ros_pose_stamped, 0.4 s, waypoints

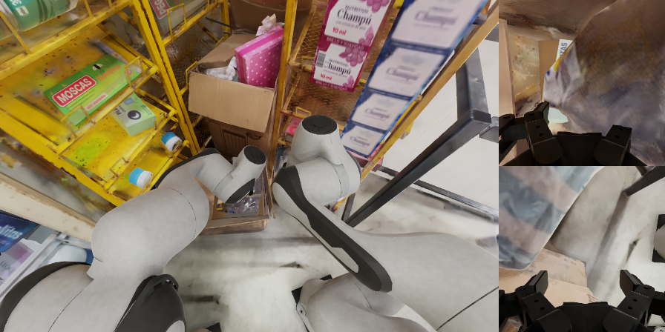R 325 -222 314, -1 -1 -100, -100 -2 1, 85. L 445 -31 164, 12 26 -96, -27 -92 -28, 66. Camera 93 16 952, 50 -18 -84, -34 -94 0
right_pose: {position: {x: 0.3249, y: -0.2219, z: 0.3136}, orientation: {x: 0.716, y: -0.699, z: 0.000, w: 0.005}}
right_gripper: {position: 0.0850}
left_pose: {position: {x: 0.4452, y: -0.0313, z: 0.1639}, orientation: {x: -0.979, y: 0.143, z: -0.039, w: 0.137}}
left_gripper: {position: 0.0660}

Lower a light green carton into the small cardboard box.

left_pose: {position: {x: 0.4451, y: -0.0309, z: 0.1597}, orientation: {x: -0.979, y: 0.143, z: -0.040, w: 0.137}}
left_gripper: {position: 0.0266}
